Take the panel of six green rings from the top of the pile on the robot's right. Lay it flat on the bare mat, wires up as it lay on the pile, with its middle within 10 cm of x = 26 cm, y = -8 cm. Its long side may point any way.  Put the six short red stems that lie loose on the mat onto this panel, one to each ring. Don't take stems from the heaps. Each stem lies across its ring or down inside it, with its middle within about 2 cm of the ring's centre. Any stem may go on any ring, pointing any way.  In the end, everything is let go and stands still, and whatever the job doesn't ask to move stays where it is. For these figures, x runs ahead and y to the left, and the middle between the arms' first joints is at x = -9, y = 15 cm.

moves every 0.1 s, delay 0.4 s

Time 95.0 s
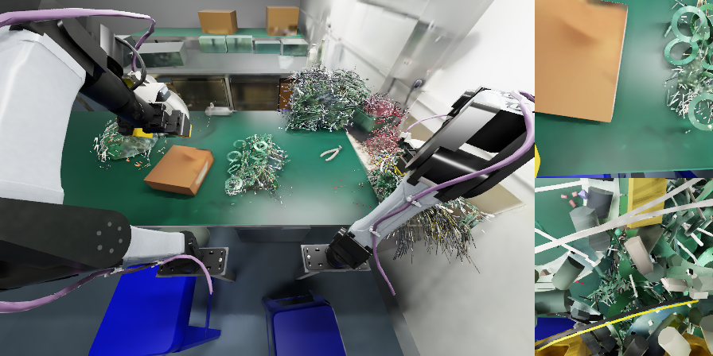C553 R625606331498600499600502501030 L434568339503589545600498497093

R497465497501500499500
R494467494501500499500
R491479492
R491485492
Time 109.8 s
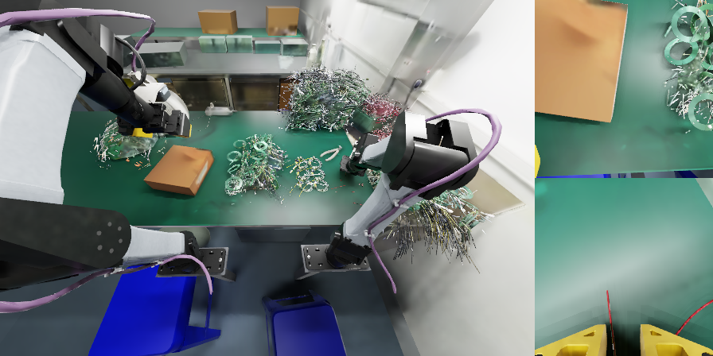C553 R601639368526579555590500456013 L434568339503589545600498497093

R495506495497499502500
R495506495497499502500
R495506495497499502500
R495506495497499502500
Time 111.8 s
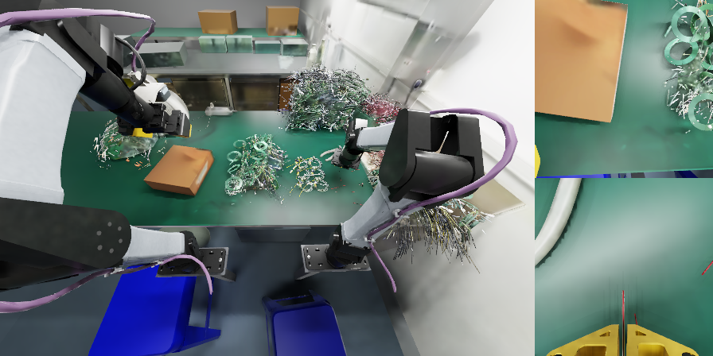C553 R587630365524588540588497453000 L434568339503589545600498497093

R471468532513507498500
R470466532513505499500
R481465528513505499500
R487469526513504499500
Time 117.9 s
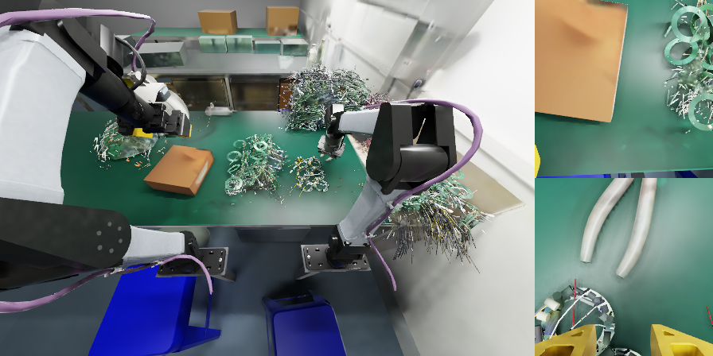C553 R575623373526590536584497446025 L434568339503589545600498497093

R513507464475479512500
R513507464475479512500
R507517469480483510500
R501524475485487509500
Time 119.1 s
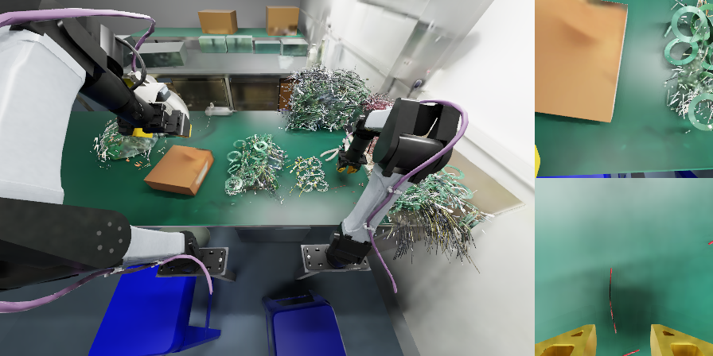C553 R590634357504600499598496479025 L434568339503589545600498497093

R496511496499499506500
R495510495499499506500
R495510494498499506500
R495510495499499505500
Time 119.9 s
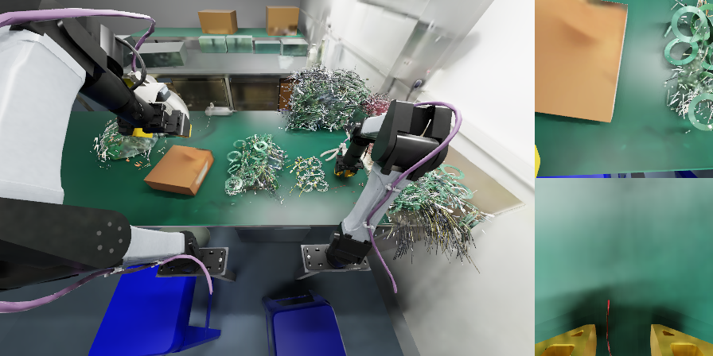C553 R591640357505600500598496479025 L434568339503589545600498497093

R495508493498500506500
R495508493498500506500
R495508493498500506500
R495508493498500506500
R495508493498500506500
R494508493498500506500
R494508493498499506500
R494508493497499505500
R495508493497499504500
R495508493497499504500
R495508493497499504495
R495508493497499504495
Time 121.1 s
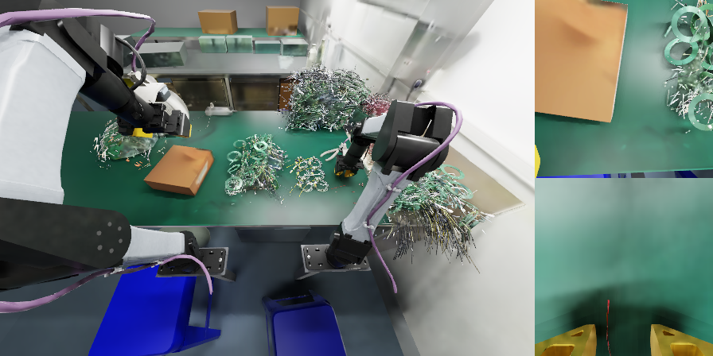C553 R591640357503600501598497479025 L434568339503589545600498497093

R495507493497499504495
R496507493497499504495
R496507493497500503495
R497507493497500503495
R498507493497500502495
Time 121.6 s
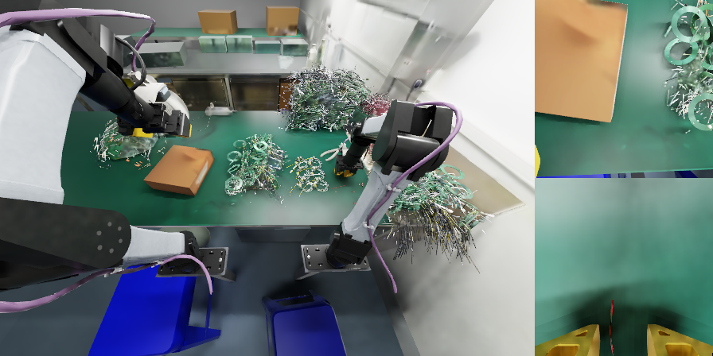C553 R590640357502600501598498480021 L434568339503589545600498497093

R498507492497500502495
R499507492497500501495
R499507492496500501495
R499507492496500501495
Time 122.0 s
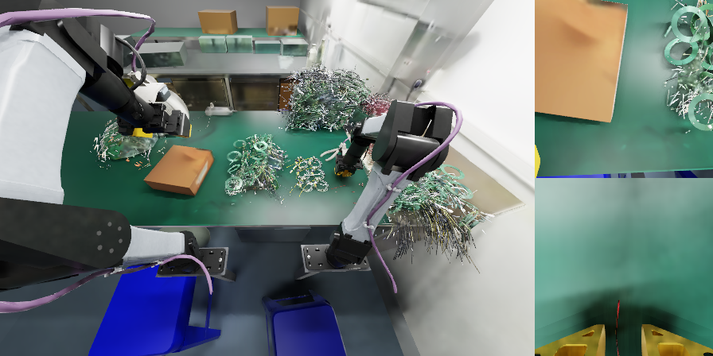C553 R589640357500600502598500480015 L434568339503589545600498497093

R499507492496500501495
R499507491496500501500
R499507491496500501500
R499507491496500501500
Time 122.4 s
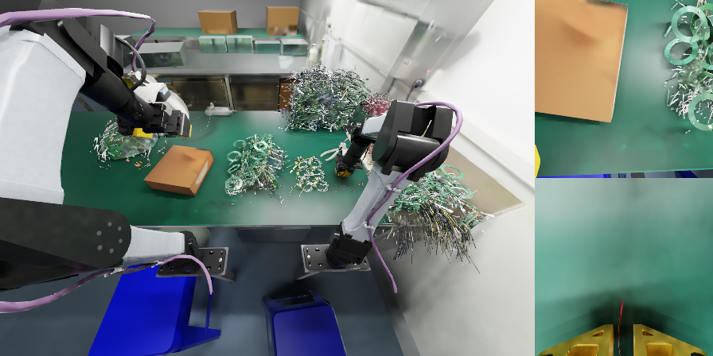C553 R589640358500600502598500480005 L434568339503589545600498497093

R499507491496500501500
R499500491496500501500
R499494491496500501500
R499481491496500501500
R500469493496500501500
R498450493497499501500
R498433496
R483438496499493500500
R467446493499488500500
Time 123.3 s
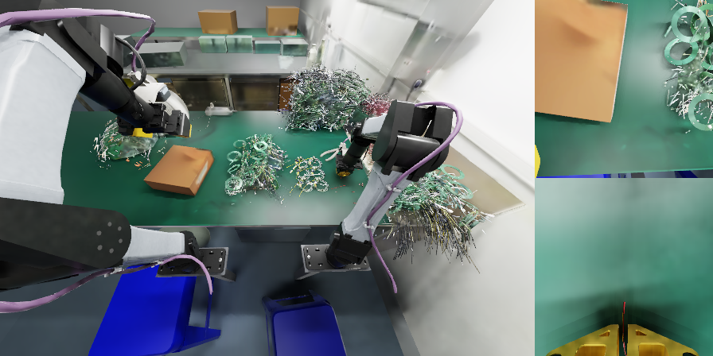C553 R589640357500600502598500480001 L434568339503589545600498497093

R461458491498486501500
R455468493498483500500
R456473495499483500500
R459474497501484500500
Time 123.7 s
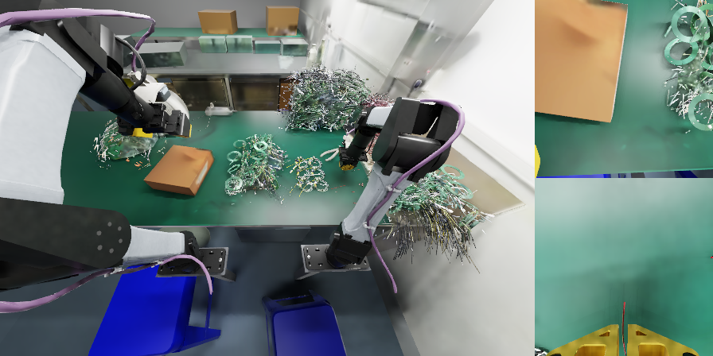C553 R589630359500600501598500481001 L434568339503589545600498497093

R458475496501483500500
R458476495501483500500
R460477495501484500500
R461478494501484500500
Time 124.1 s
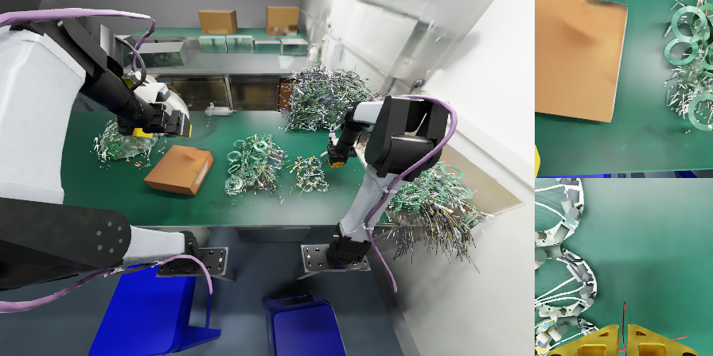C553 R575627360499600498600501497001 L434568339503589545600498497093

R465478495501486500500
R470479495501487500500
R474479496501489500500
R484479496501492500500
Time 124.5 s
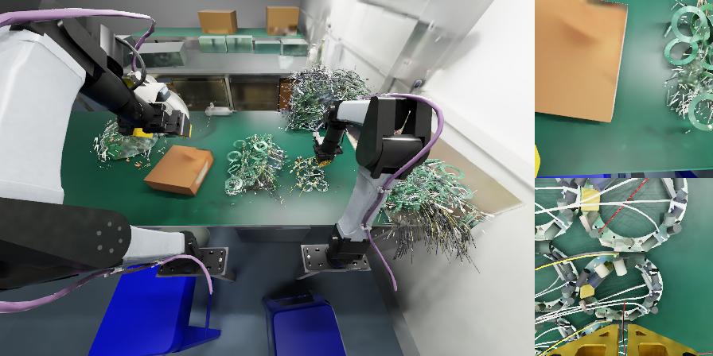C553 R562627361499600498599501514001 L434568339503589545600498497093

R487482497501494500500
R490485498501494500500
R489486498501494500500
R488488498501494500500
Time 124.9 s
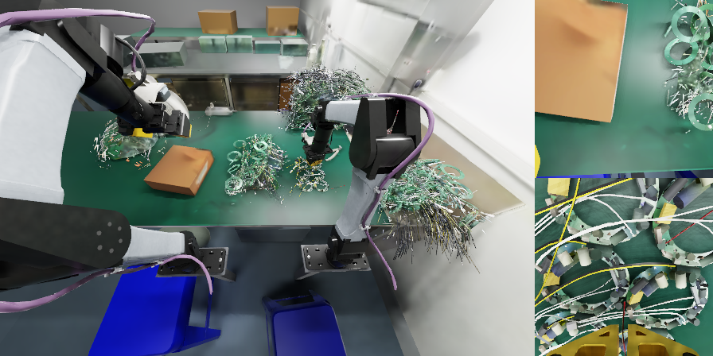C553 R553627361500600498597501526001 L434568339503589545600498497093

R489490499501495500500
R489492499501495500500
R490493500501495500500
R491494500501495500500
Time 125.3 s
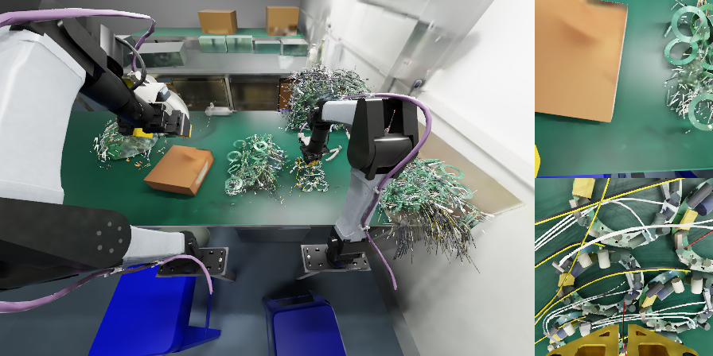C553 R550627361500600498596501530001 L434568339503589545600498497093

R494494500500496500500
R496494499500497500500
R497494498
R496493498
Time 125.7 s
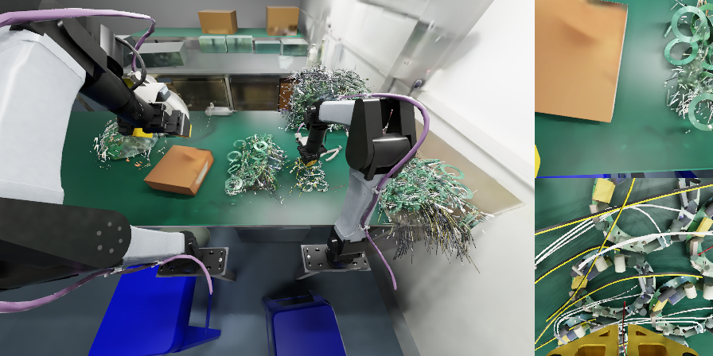C553 R547627361500600499595501532001 L434568339503589545600498497093

R497493498
R497493498
R498493499
R499493499
R500493499
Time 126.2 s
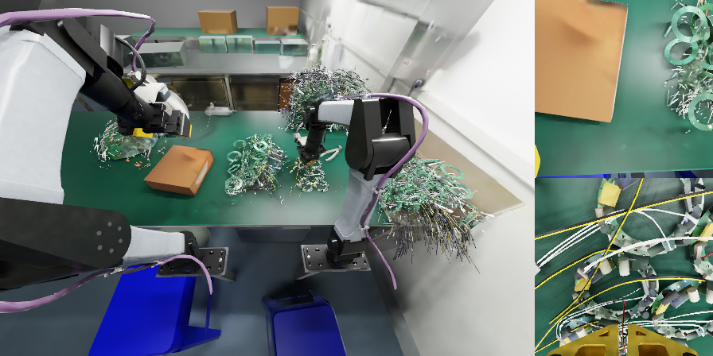C553 R547627362500600499594501534001 L434568339503589545600498497093

R500494499
R500496498
R500497499
R500497499
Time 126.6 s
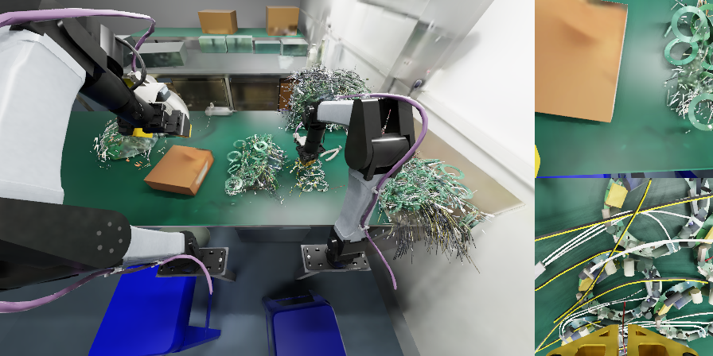C553 R546627362500600499594501535001 L434568339503589545600498497093

R500497500
R500498501
R500498501
R500498501
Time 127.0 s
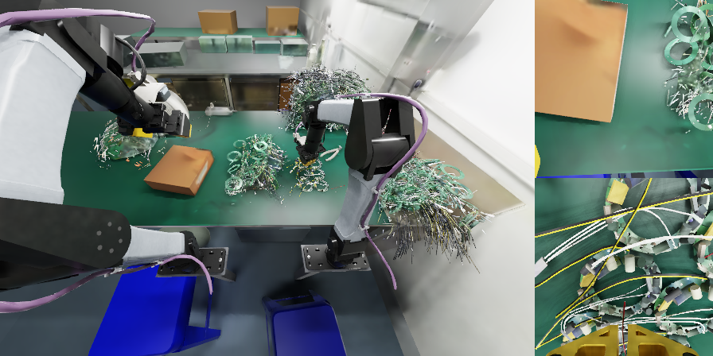C553 R546626361500600498594501535001 L434568339503589545600498497093

R500498501
R500498501
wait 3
R500507500
R500515500
R500523500
R500531500
R500531501
R500530502
R500525503
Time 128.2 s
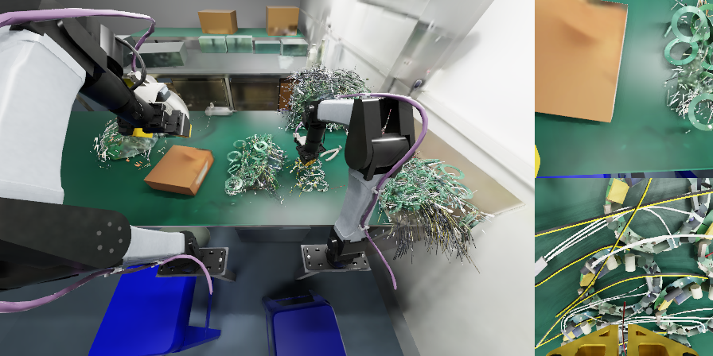C553 R546627361500600498594501535001 L434568339503589545600498497093

R500521502
R500519501499500500510
R501519499498500500510
R501519498498500500507
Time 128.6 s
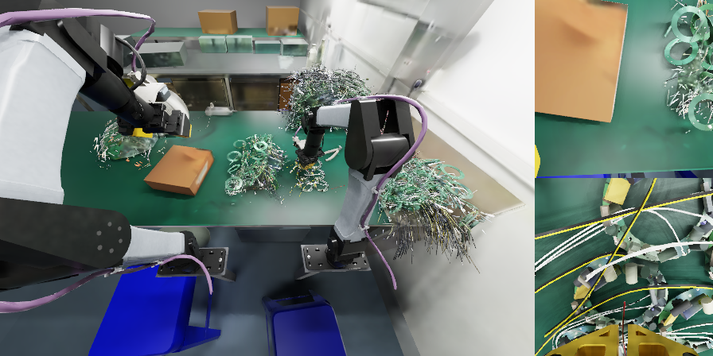C553 R546631361500600499594501535001 L434568339503589545600498497093

R501519498
R501517498
R500513498
R500499499
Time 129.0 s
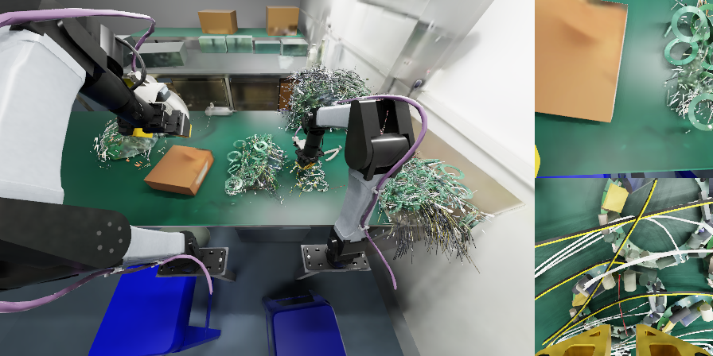C553 R546632361499600501594500535009 L434568339503589545600498497093

R500485499
R500468500
R501452500
R512449491500495500500
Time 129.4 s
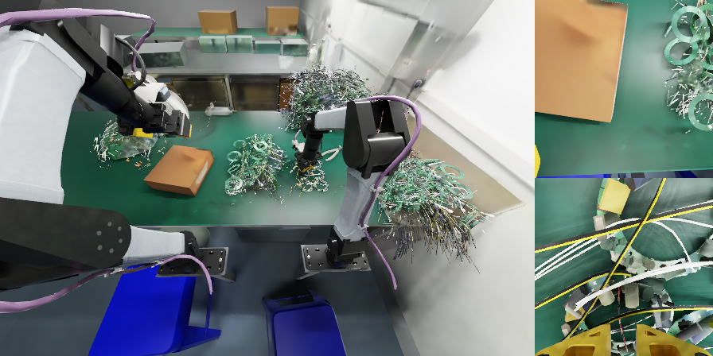C553 R546636361500600499594501535009 L434568339503589545600498497093

R523454478500490500500
R528462469498488500500
R535472465498486500517
R536483463498484500517
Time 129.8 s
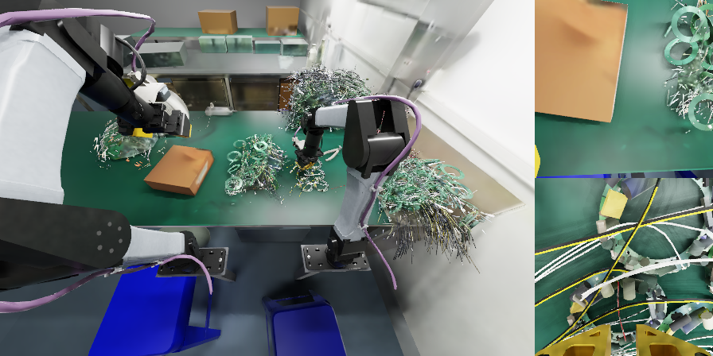C553 R546631363499600500593501536009 L434568339503589545600498497093

R536490460497482500509
R536490463499480500500
R536489467501479500500
R536489469502479500500
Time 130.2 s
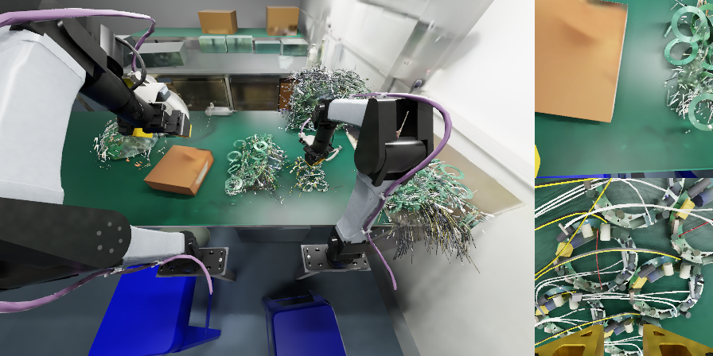C553 R554624357499600501589500546021 L434568339503589545600498497093

R536490472503478500500
R536490474504478500500
R535491474504478500500
R536491474504478500500
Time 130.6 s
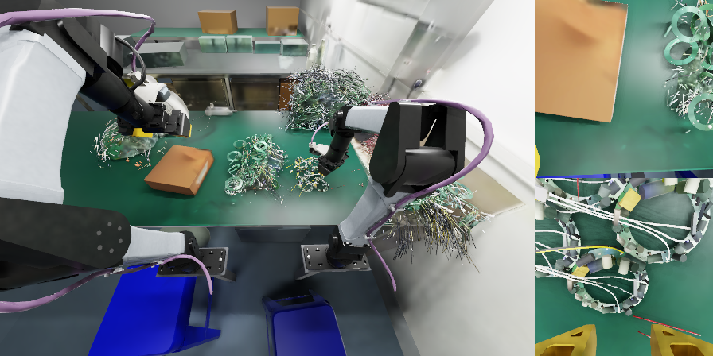C553 R566625345499600496580503560025 L434568339503589545600498497093

R536492474504477499500
R535493474504477499500
R535494474504477499500
R535494473504477499500
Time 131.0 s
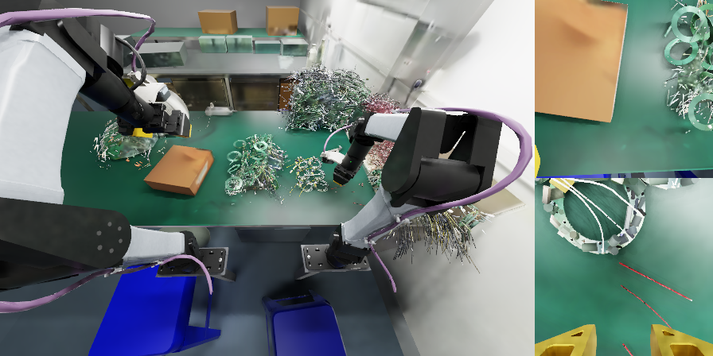C553 R577625336498600496568505573025 L434568339503589545600498497093

R534494474503477499500
R530504476503478498500
R524512480503481498500
R516513486503485498500
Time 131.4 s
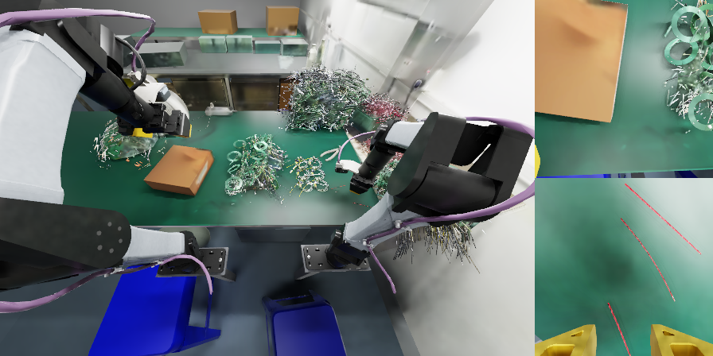C553 R589626327497600496554504584025 L434568339503589545600498497093

R511513494503490498500
R507514500503493498500
R504514499502496499500
R503513499
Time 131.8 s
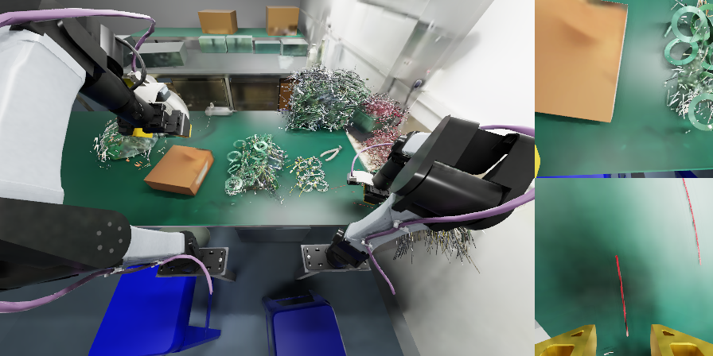C553 R598630319497600497539504592025 L434568339503589545600498497093

R503510499
R503509499
R502509497
R501508497
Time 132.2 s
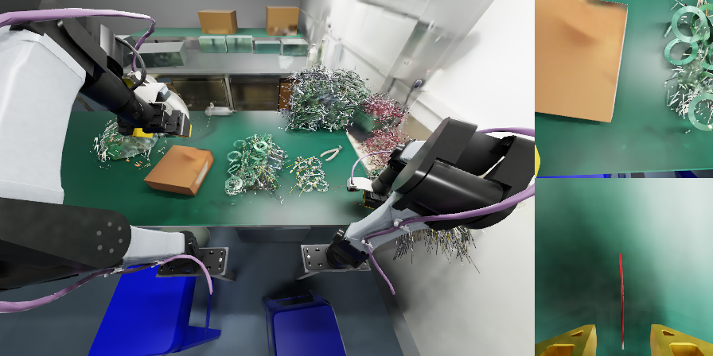C553 R600635319498600499531501595025 L434568339503589545600498497093

R501507496
R501507497
R501507496
R501505496
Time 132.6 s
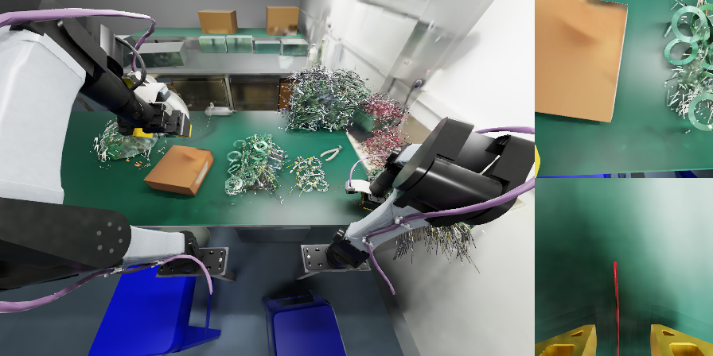C553 R600639319499600500530500595025 L434568339503589545600498497093

R501505496
R500505496
R500504495
R500505495
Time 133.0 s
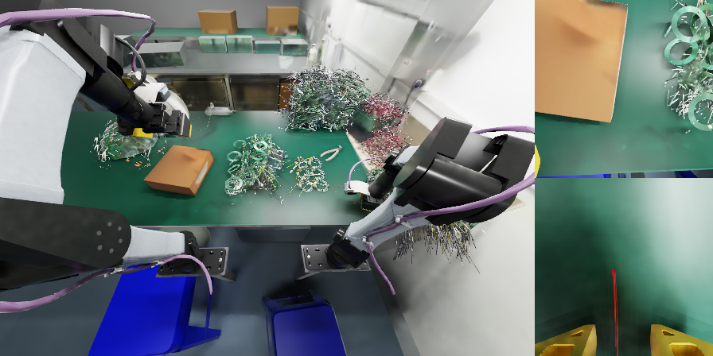C553 R600640319499600500530500595025 L434568339503589545600498497093

R500504495
R500505495
R500505495
R500505495
R500504495
R500505495
R500505495
R500504495
R500504495498502501495
R500504495498502501495
R500505495499502501495
R500504496499502501495
R500505496499502501495
R500504496499502501495
R500504496499502501495
R500504496499502501495
